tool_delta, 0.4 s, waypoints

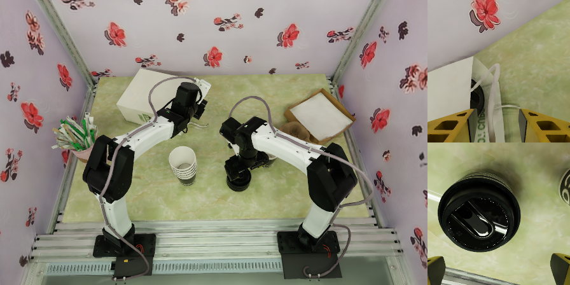R 110 865 397, 5 100 -2, 90 -4 44, 86. L -68 776 655, 19 51 84, 86 33 -39, 35. Camera 965, 0 86 51, 100 0 0

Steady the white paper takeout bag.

R510483495504503502499 L500500500500500500499
